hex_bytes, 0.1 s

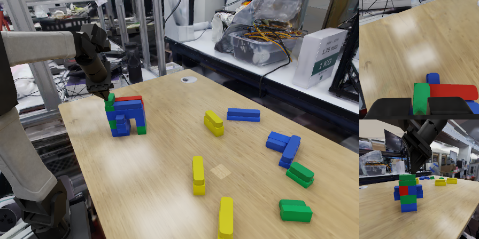R -264 352 676, -7 76 64, 99 -1 12, 0. Camera 514, -3 55 83, 100 5 0

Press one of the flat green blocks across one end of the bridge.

800800800800800800FFF
